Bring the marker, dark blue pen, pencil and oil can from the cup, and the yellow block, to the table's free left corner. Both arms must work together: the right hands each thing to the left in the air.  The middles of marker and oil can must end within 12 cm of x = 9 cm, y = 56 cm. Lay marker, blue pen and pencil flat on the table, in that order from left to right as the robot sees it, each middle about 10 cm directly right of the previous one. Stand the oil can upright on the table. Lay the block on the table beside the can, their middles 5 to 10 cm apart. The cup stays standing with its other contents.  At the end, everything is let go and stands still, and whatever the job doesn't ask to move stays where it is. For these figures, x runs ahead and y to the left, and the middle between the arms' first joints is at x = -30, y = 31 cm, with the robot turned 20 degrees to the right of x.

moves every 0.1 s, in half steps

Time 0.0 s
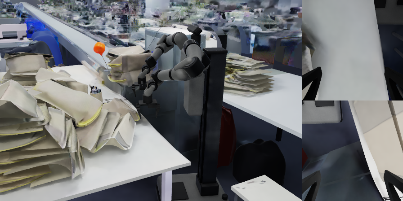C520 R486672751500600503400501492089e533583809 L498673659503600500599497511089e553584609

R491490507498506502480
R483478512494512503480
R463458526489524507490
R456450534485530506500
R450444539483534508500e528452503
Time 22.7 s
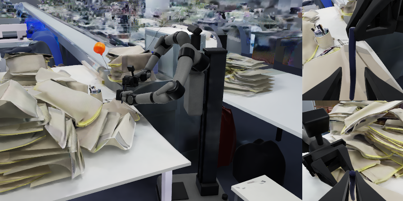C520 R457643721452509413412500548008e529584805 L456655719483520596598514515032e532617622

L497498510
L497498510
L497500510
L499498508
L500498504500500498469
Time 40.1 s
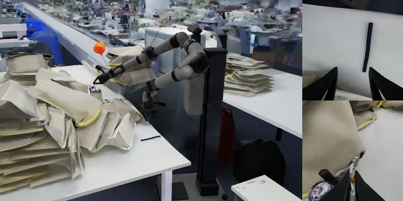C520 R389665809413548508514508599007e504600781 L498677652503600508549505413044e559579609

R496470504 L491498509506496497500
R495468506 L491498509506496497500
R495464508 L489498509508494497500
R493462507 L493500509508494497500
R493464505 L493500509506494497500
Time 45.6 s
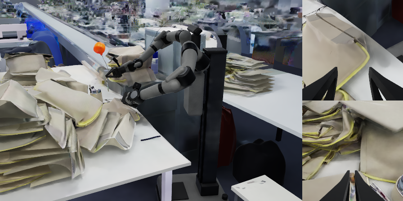C520 R422640766416528454455510589007e531576804 L474660686506555583592529474044e544597612

R519498476498490504493 L487500513509490495500
R519496476497490506493 L486500515509492495500
R521500476499490506493 L485498512511490495500
R521500474500490504493 L485500512511490495500
R521502474498490504493 L485502510509490495500
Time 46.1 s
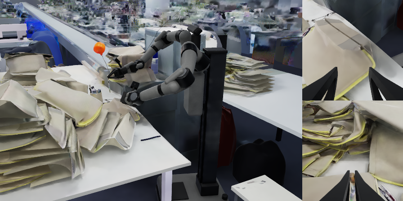C520 R425640760418525448449509586007e532576805 L472658689504548588594528481044e543598612

R521500474498490504493e507508509 L485500512509490495500
R521500476498492504493e507508509 L485498512511490495500
R520504478498492504493 L485500512511490495500
R520502480500492504493 L487502513509490495500
R518500478500490504493 L487502511509490495500
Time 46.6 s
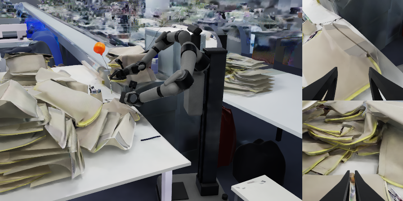C520 R430640754422523442442508581007e532578806 L469657692499540592596525490044e542601613

R521500476498490504493 L487498513511492495500
R521498476497490506493 L487498513511492495500
R523502472498490504493 L485500512509490495500
R523504474500490504493 L485500512509490493500
R521500474500490504493 L487500513511490493500
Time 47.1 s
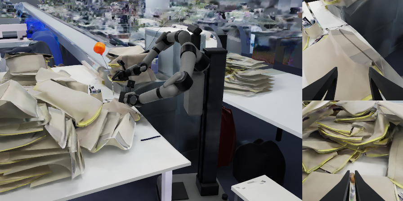C520 R435641748426520436436507576007e533578806 L466655696495532595598522497044e541603613

R521500472498490504493 L485500512511490495500
R523500472498490504493 L485502510509490495500
R523502472498490504493 L485500512509492495500
R523502470498488504493 L485500512509490495500
R521500470498488504493 L485502512509490493500
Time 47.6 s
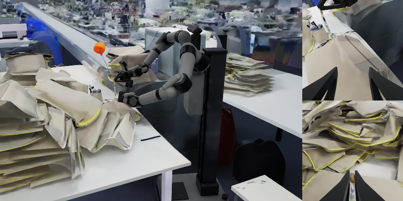C520 R439641743430518430430505571007e532579806 L463653699491525596598519505044e540606614

R521500470498490504493 L489502513509492493500
R523502470498490504493 L488502515509492495500
R524502468498490504493 L486502515506492497500
R523502470498490504493 L488502515506492497500
R521500472496490504493 L488500515507492495500
